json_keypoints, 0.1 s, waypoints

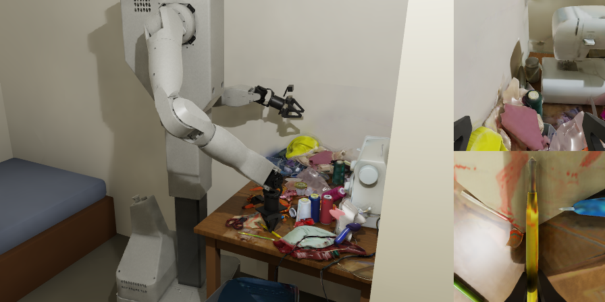R 444 -291 14, 1 1 -100, 64 77 1, 8. L 454 259 329, 94 3 -35, 2 -100 -2, 90. Base. Camera 745 -1813 894, -28 90 -34, 95 30 0
{"right": {"points": [442.9, -292.7, 134.1, 435.1, -302.1, 13.9, 452.8, -280.8, 14.3]}, "left": {"points": [341.3, 255.9, 370.6, 454.7, 204.2, 327.4, 452.7, 313.7, 330.0]}, "base": [0.0, 0.0, 0.000]}

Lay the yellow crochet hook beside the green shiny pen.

{"right": {"points": [440.5, -291.8, 138.9, 434.7, -299.2, 18.8, 448.6, -282.1, 19.1]}, "left": {"points": [341.3, 255.9, 370.4, 454.7, 204.2, 327.2, 452.7, 313.6, 329.7]}}
